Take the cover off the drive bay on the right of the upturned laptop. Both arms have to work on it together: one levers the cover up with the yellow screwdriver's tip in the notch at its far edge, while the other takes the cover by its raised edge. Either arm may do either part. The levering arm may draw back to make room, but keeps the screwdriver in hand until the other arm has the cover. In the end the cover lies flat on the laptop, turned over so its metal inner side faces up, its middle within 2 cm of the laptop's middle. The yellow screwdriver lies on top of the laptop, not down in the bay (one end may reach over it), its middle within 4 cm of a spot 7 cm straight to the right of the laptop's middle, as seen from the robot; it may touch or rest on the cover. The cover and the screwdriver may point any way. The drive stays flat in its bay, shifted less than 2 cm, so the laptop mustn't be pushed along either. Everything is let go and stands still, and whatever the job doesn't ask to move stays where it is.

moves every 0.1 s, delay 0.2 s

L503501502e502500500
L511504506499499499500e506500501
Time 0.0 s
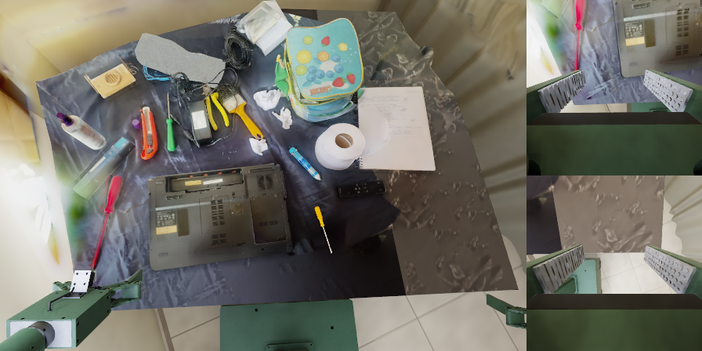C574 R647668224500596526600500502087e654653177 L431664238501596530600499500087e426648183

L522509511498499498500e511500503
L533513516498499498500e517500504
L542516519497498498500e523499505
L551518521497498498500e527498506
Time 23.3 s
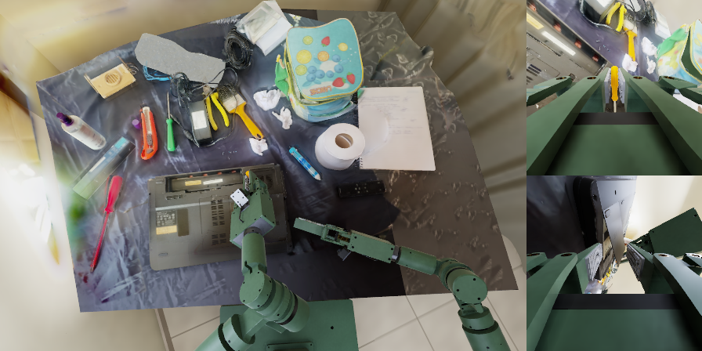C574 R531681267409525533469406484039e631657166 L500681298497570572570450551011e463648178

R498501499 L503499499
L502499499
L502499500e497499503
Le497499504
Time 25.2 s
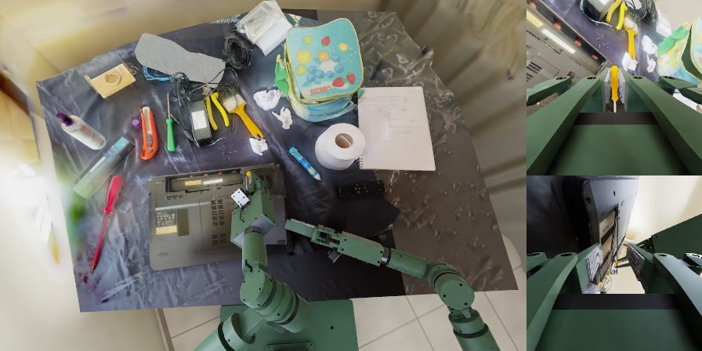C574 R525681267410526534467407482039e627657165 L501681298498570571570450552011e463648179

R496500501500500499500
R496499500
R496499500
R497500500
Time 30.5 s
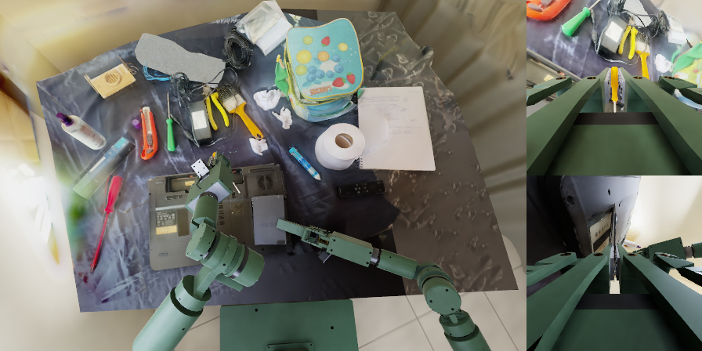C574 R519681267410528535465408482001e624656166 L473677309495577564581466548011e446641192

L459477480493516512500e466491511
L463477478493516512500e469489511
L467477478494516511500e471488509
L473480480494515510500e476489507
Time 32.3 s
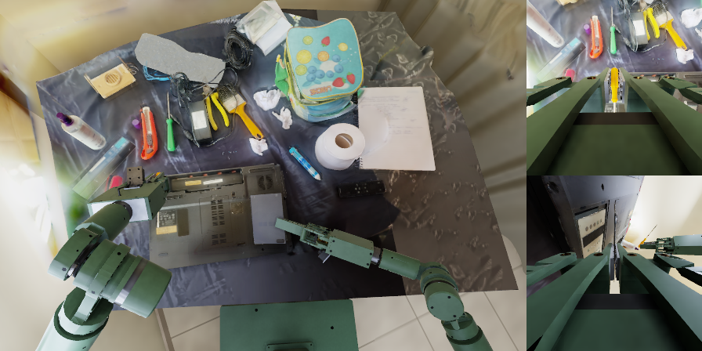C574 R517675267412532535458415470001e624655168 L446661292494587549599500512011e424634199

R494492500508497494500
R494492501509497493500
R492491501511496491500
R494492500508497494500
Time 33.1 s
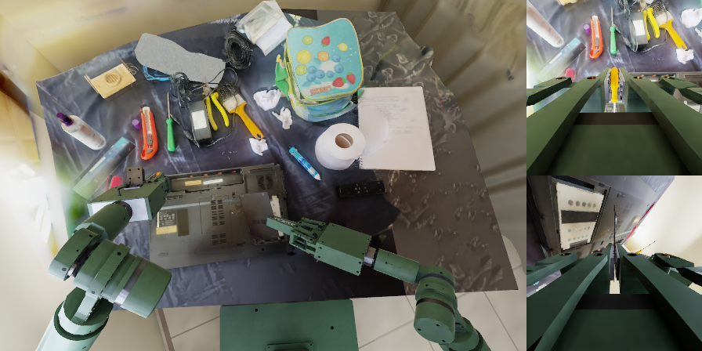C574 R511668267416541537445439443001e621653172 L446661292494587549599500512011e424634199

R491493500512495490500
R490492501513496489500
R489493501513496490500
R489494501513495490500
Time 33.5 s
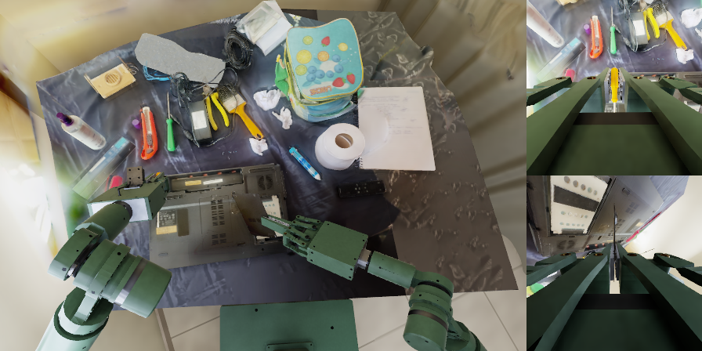C574 R508665267420545539442457431001e620651175 L446661292494587549599500512011e424634199

R490495501513495489500
R490496501514495489500
R489497501514495489500
R489499501513495489500
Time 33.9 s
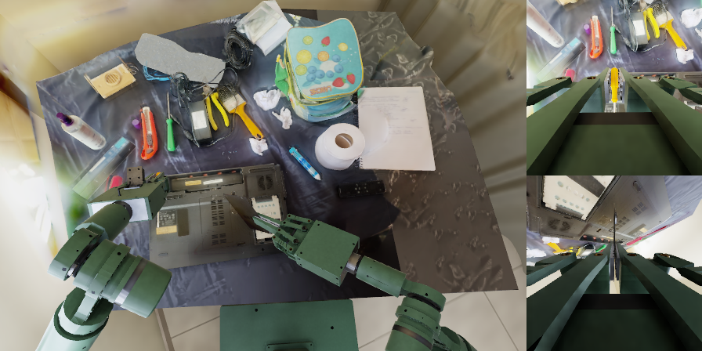C574 R503663268424548543443482420001e617649179 L446661292494587549599500512011e424634199

R490499501513495489500
R490500501513496489500
R490502501513496489500
R490503500513495489500
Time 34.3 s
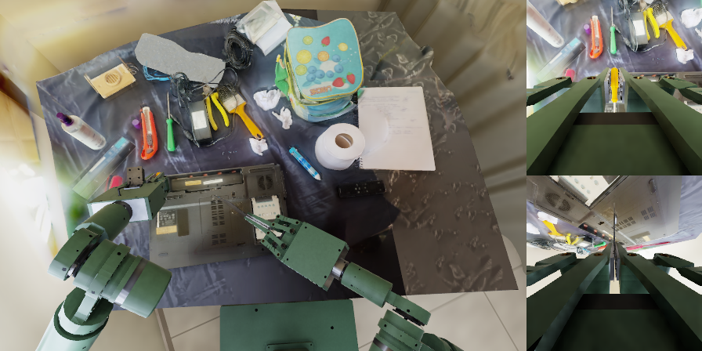C574 R498663268430551550449513415001e615647181 L446661292494587549599500512011e424634199

R490503501514495489500
R491505501514495490500
R491506500513495490500
R492508501513495489500
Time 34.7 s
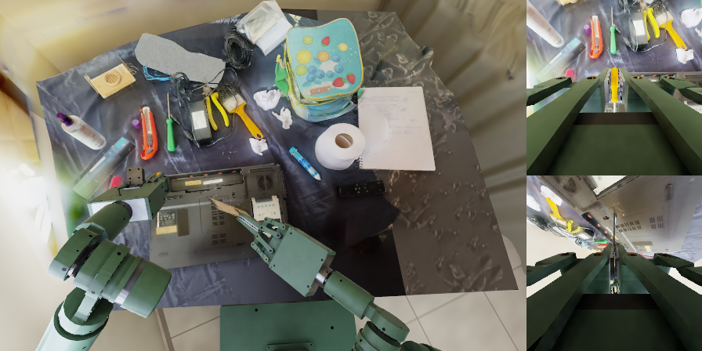C574 R494664268433550555458536416001e613645182 L446661292494587549599500512011e424634199

R491508501513495489500
R491509501513496489500
R492509501513496489500
R493509500512496490500e499496505
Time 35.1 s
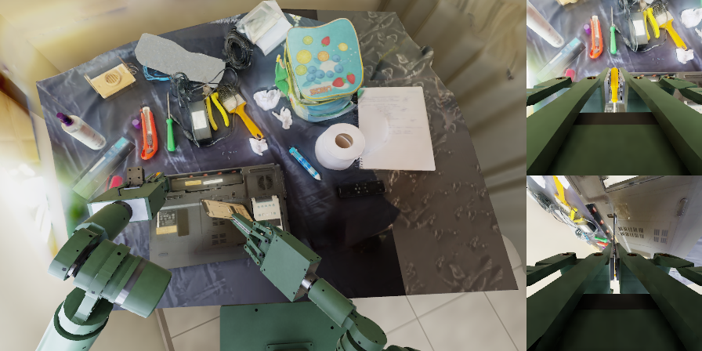C574 R491668269437549561472559424001e612644183 L446661292494587549599500512011e424634199

R493509500511496491500e499496506
R496507501508497493500
R496506500507497494500
R496507500508497494500
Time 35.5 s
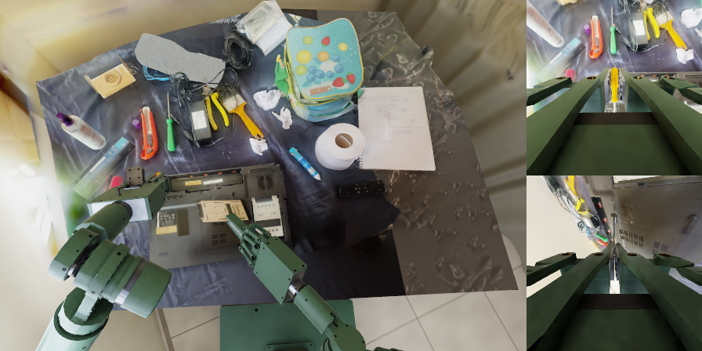C574 R488672269440546566486574435001e610642184 L446661292494587549599500512011e424634199

R496507501507498494500
R497506500505498495500
R497504500505498496500
R498505501505498496500
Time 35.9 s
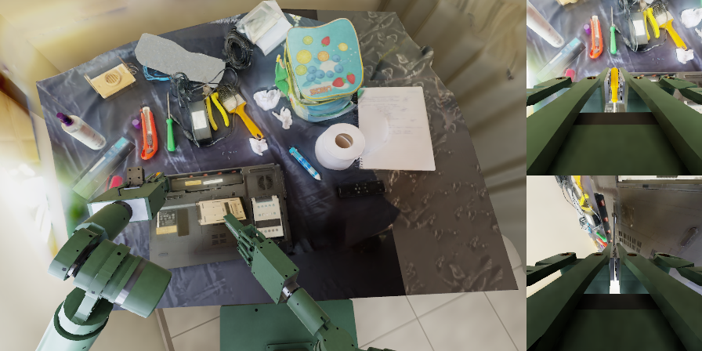C574 R486675269441544568494582442001e609642184 L446661292494587549599500512011e424634199

R497505500505498496500
R498505500505499497500
R498504500504499497500
R498504500503499497500e499497505
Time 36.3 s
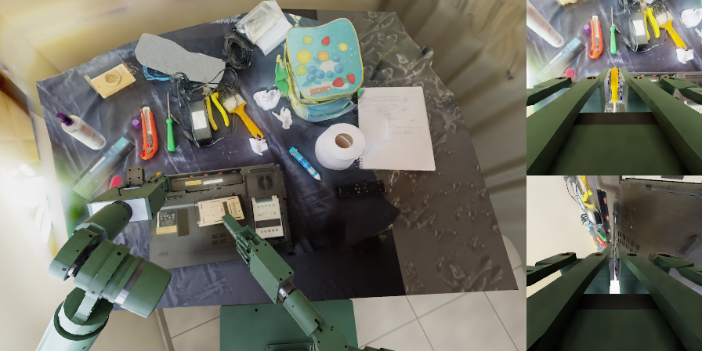C574 R485677269442541570499586448001e608641184 L446661292494587549599500512011e424634199

R499502500e501497505
R499502500502499498500
R499503500502499498500
R499503500502499498500
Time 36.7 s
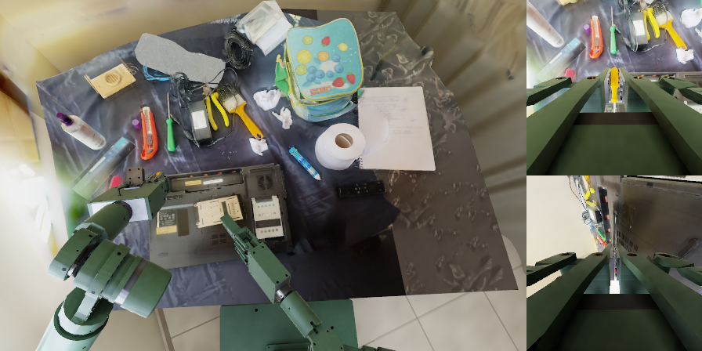C574 R484678269442541571503588452001e607641185 L446661291494587549599500512011e424634199

R499503500502500498500
R500503500502500499500
R499503500502499499500
R499503500
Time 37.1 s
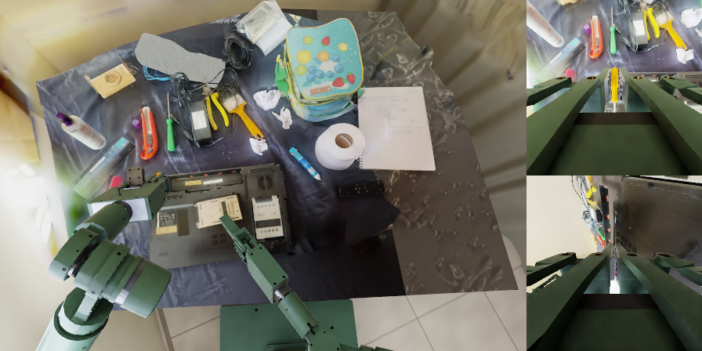C574 R484679269442540571506589455001e607640185 L446661291494587549599500512011e424634199

R500502500501500499500
R500502500502500498500
R499503500
R499503500501499499500e501497505
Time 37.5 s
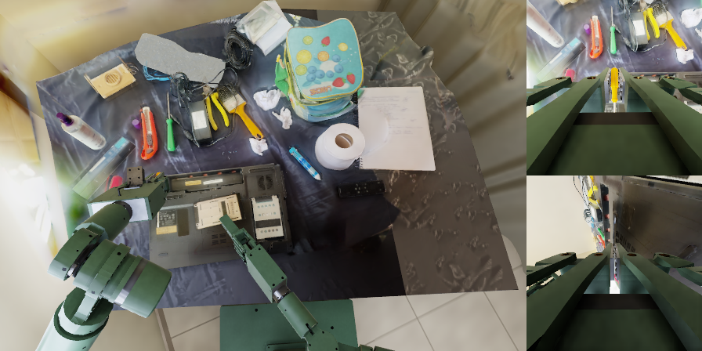C574 R484680269443539572509590458001e606640185 L446661291494587549599500512011e424634199

R499502500502499499500e501497505
R500502501502500499500
R500502500501500499500
hold
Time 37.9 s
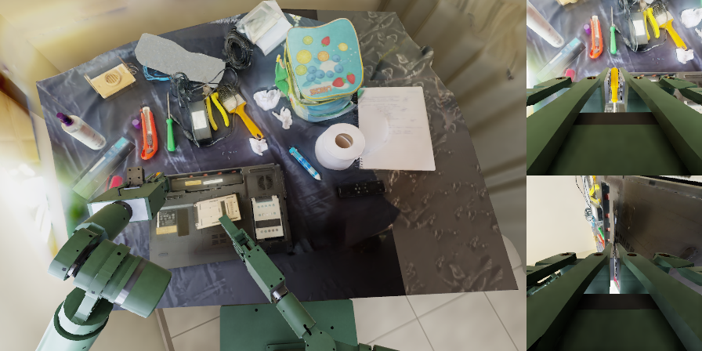C574 R483680269443538573510591461001e606639186 L446661291494587549599500512011e424634199

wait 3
R500501500500500499515
R500501500500500499515
R500500500500500500512
hold
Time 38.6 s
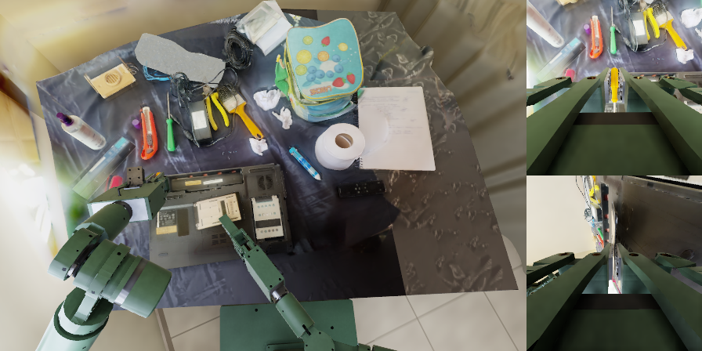C574 R483681269443538573511591461013e606639186 L446661291494587549599500512011e424634199

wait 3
R500501499
R501501497
R502502494
R502504492
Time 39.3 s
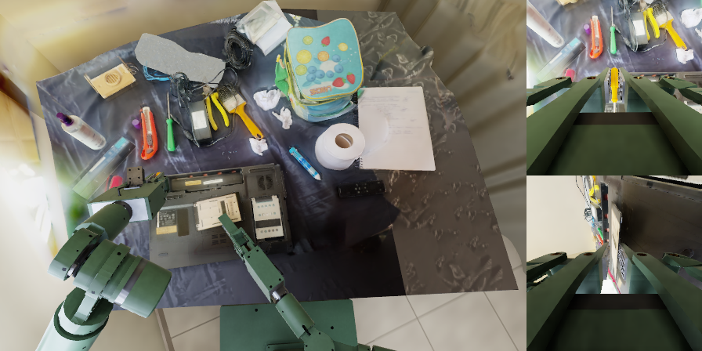C574 R483681269443538573511591461014e606640185 L446661291494587549599500512011e424634199

R502504491
R503503490
R503501490
R503501491
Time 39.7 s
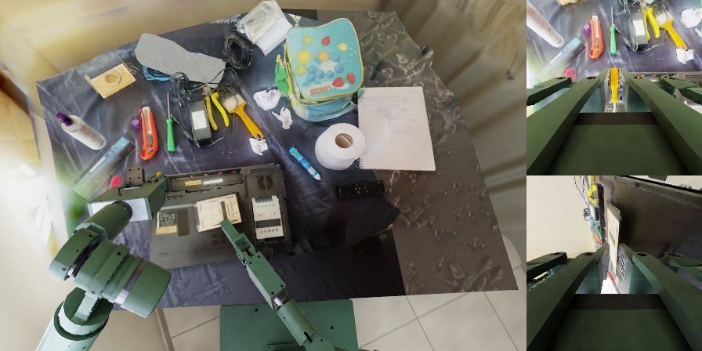C574 R485682265443538573511591461014e608641184 L446661291494587549599500512011e424634199

R502501493
R502500494
R503498494
R502498494
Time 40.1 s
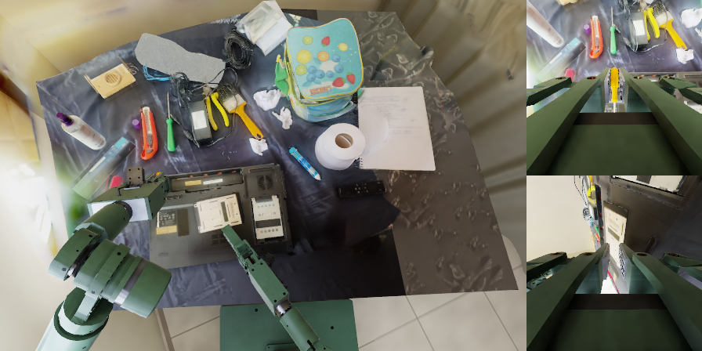C574 R486682262443538573511591461014e609643183 L446661291494587549599500512011e424634199

R502496495
R502492495
R502490495
R502489496
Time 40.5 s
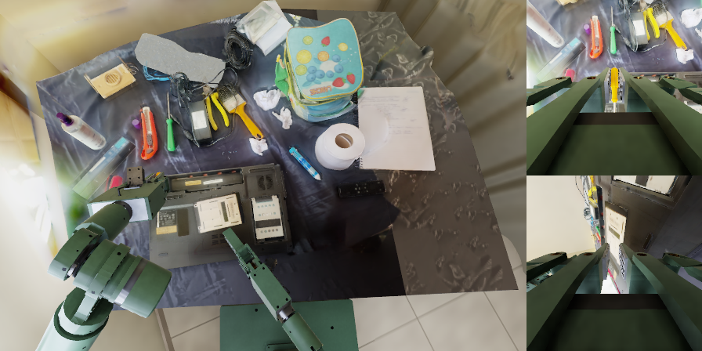C574 R487680259443538573511591461014e611644183 L446661291494587549599500512011e424634199

R501492498
R500496499
R500498499
hold
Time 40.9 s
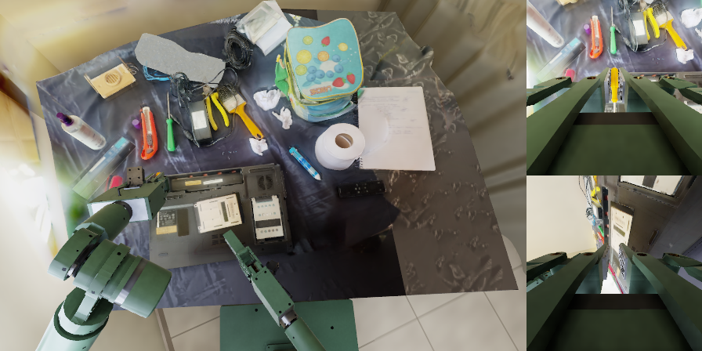C574 R487676258443538573511591461014e612644183 L446661291494587549599500512011e424634199

hold
hold
R504500500e505502501
R512500499e514505501
R523500498499500500500e524509500
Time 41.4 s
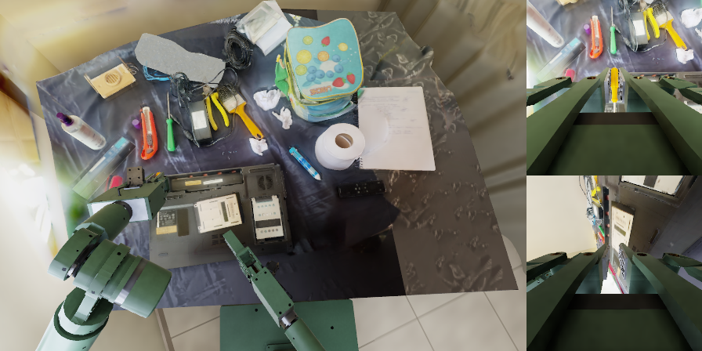C574 R489676258443538573511591461014e615645183 L446661291494587549599500512011e424634199

R533499497e534511500
R541496496e541511499
R546493495e546510496
R549489495e547508494
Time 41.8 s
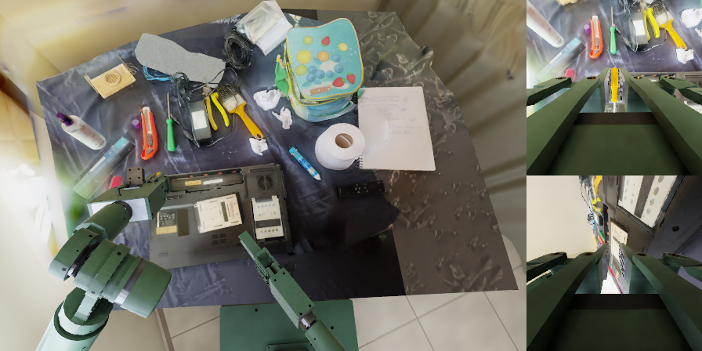C574 R502675257443539572511591460014e626648183 L446661291494587549599500512011e424634199

R550486494e547506493
R547485492e544503492
R540485492e538501492
R530487494501500500500e528499493
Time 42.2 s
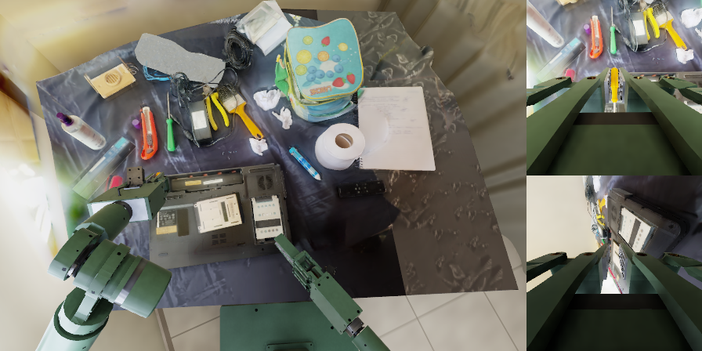C574 R525668255443539572511591460014e646651181 L446661291494587549599500512011e424634199

R517492497e517499496
R506498499e507500498
hold
hold
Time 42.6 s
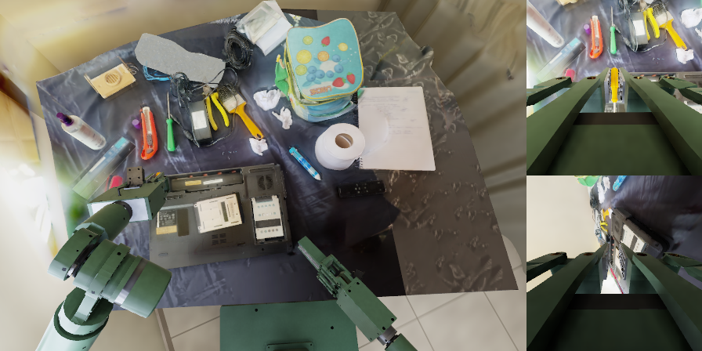C574 R531665254443538573511591461014e653651180 L446661291494587549599500512011e424634199

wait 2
L508507499500498500500e506503498
L531523497500496501500e521509495
L557537493500495501500e538514492
L575538487503495501500e548515488
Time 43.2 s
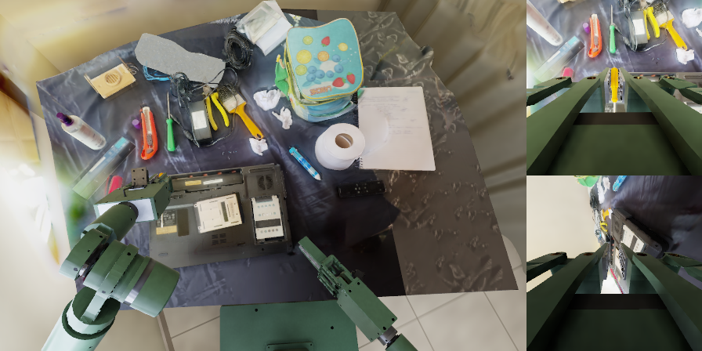C574 R531665254443538573511591461014e653651180 L456668291491586549599501517011e432636197

L582529485506496501500e550512486
L573517486507498500500e544507487
L547506489505499499500e528504491
L518502495e511501497
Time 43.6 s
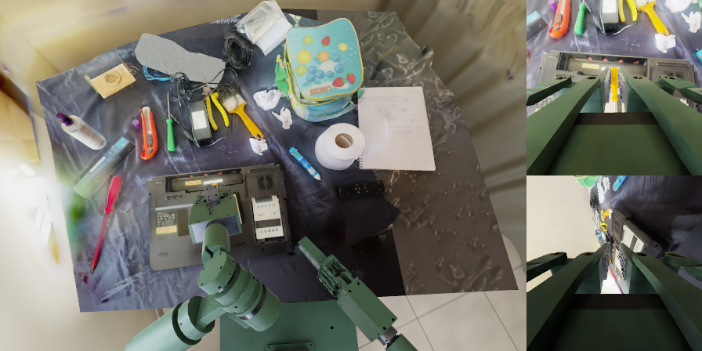C574 R531665254443538573511591461014e653651180 L485678287487582556598500522011e446640194

L503500499
hold
hold
hold
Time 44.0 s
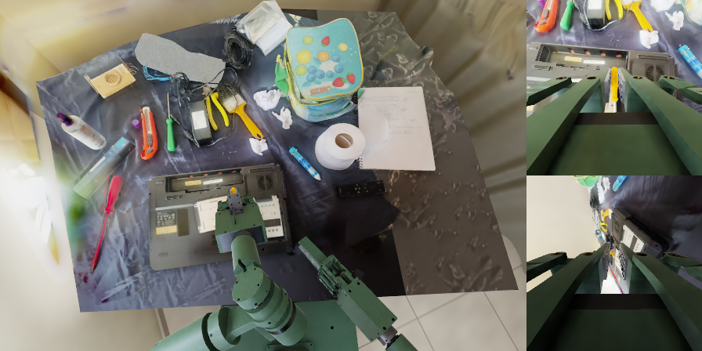C574 R531665254443538573511591461014e653651180 L490678286487581557597500522011e451641192

L500502500
L500504500
L500505500
L500504500
L500504500
L500504500e506503494
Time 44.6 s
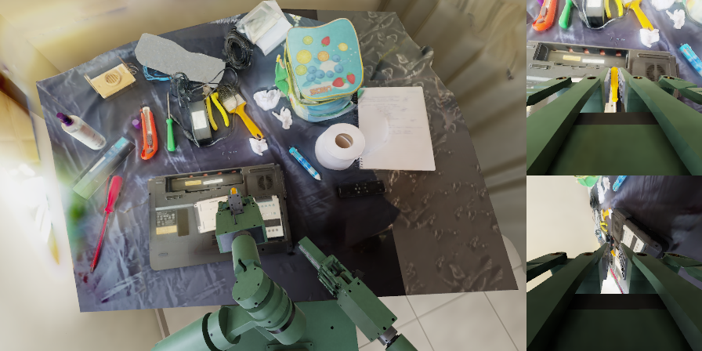C574 R531665254443538573511591461014e653651180 L490680286487581557597500522011e452642191

L500503500e507503494
L501503499
L500502500
L500502500
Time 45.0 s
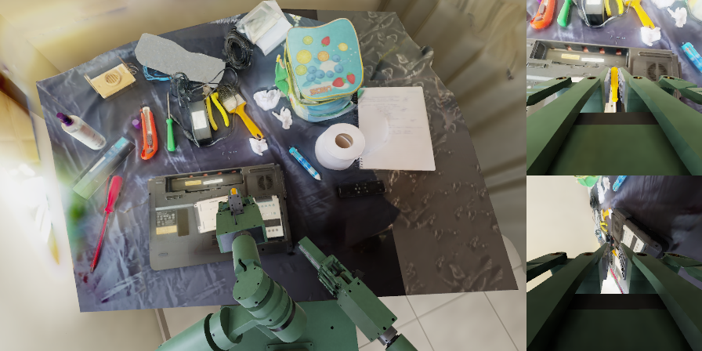C574 R531665254443538573511591461014e653651180 L490681286487581557597499523011e453643190

L500502500
L500502500
L499502499
L499503499
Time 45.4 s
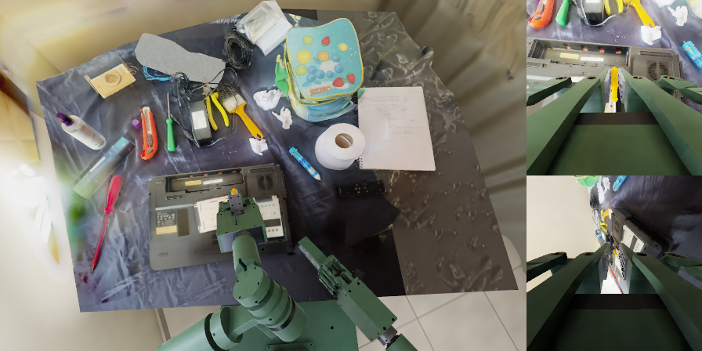C574 R531665254443538573511591461014e653651180 L490682286487581557597500522011e453643190

L500503500e505502496
L500502500e505502496
L501503499
L500503500
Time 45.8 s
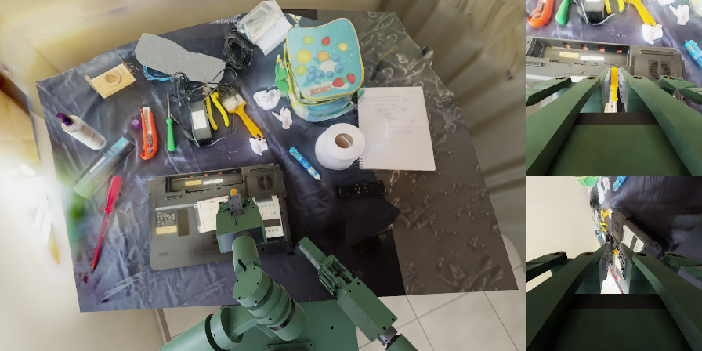C574 R531665254443538573511591461014e653651180 L490683286487581557597500523011e453644189

hold
hold
hold
hold
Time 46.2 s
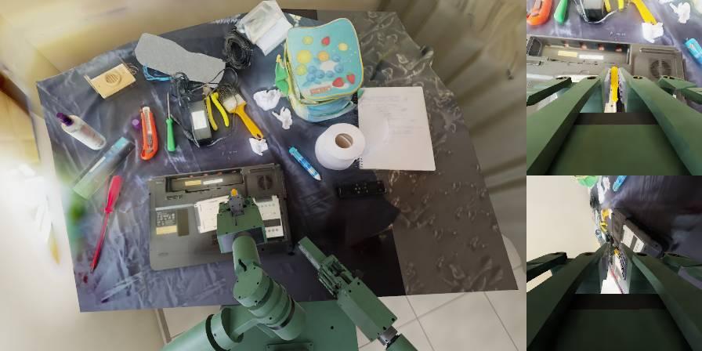C574 R531665254443538573511591461014e653651180 L490684286487581557597500522011e453644188

hold
L500500500500500500524
L500500500500500500524
L500500500500500500519
L500500500500500500505
hold
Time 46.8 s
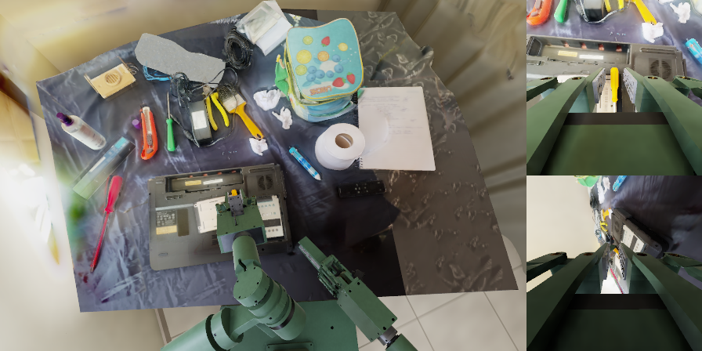C574 R531665254443538573511591461014e653651180 L490684286487581557597500522033e453644189

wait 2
L500494500
L500488500
L501492501
L501492501
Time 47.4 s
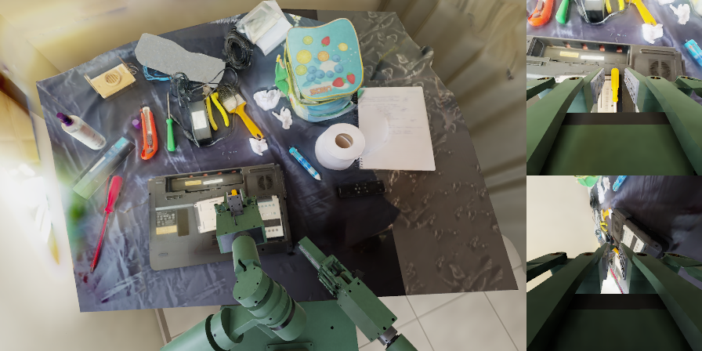C574 R531665254443538573511591461014e653651180 L490681286487581557597500523033e454643189

L500488500
L500486500
L501492500
L501498501
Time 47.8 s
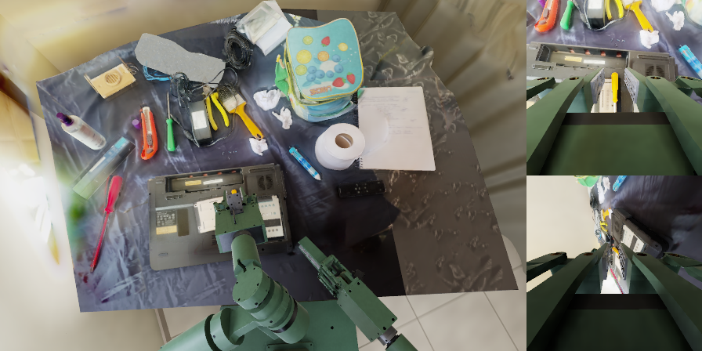C574 R531665254443538573511591461014e653651180 L490677286487581557597500523033e454642190

hold
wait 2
L489500502498500501500e494499503
L462499507495501501500e476497509
L435491512493503500500e456495515
